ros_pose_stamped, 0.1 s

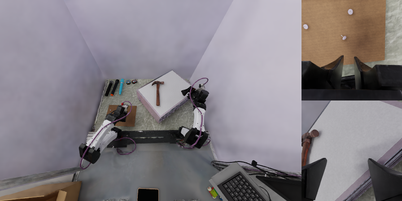R 341 -351 252, 93 15 -33, -4 -85 -52, 87. L 150 252 81, 46 -9 -88, -22 -98 -2, 22. Camera -170 18 977, 51 -3 -86, -2 -100 3
right_pose: {position: {x: 0.3415, y: -0.3507, z: 0.2520}, orientation: {x: -0.796, y: 0.169, z: -0.541, w: 0.212}}
right_gripper: {position: 0.0866}
left_pose: {position: {x: 0.1496, y: 0.2520, z: 0.0805}, orientation: {x: 0.964, y: -0.109, z: 0.241, w: 0.018}}
left_gripper: {position: 0.0218}

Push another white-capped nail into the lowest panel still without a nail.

right_pose: {position: {x: 0.3416, y: -0.3507, z: 0.2523}, orientation: {x: -0.796, y: 0.168, z: -0.541, w: 0.212}}
left_pose: {position: {x: 0.1682, y: 0.2537, z: 0.0946}, orientation: {x: 0.941, y: 0.107, z: 0.321, w: -0.022}}
left_gripper: {position: 0.0209}
